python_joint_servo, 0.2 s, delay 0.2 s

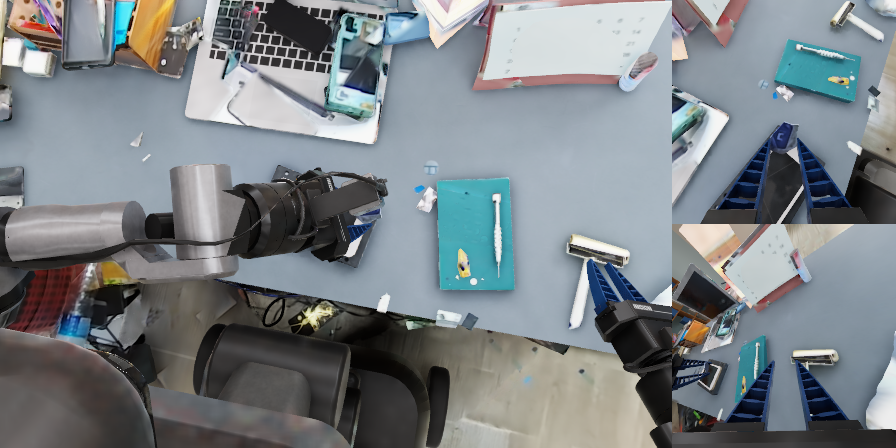R joints 32 -58 1 -85 27 -36 12, 253 -416 89, 73 38 -56, 4 -85 -53, 29. L joints -35 26 -66 -105 -155 -55 -106, 280 -83 61, 26 -52 -81, -88 -47 2, 34. Camera 183 -169 863, 9 15 -98, 17 -98 -13
right.servo_j([0.557, -1.004, 0.014, -1.481, 0.472, -0.622, 0.214])
right.gripper.move(0.029)
left.servo_j([-0.611, 0.462, -1.152, -1.832, -2.701, -0.953, -1.852])
left.gripper.move(0.034)

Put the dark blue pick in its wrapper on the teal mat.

right.gripper.move(0.030)
left.servo_j([-0.680, 0.323, -1.168, -1.609, -2.603, -0.784, -1.681])
left.gripper.move(0.031)
